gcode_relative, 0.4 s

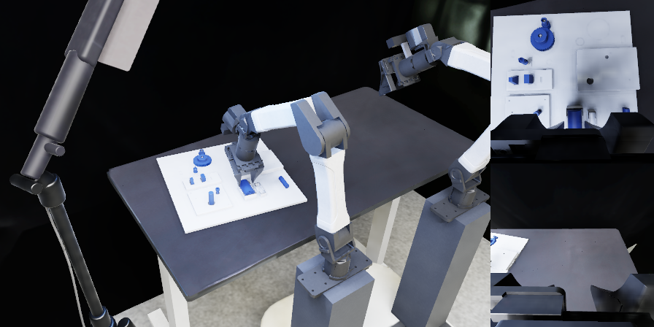R 339 -251 235, 77 0 -64, 1 -100 0, 74. L 381 279 53, 39 -8 -92, -19 -98 1, 42. Camera -520 848 886, 69 -43 -58, -53 -85 0

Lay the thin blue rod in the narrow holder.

T2 G91 G1 X-10.5 Y-45.1 Z16.1 A0.1 B0.2 C0.8 S33.2
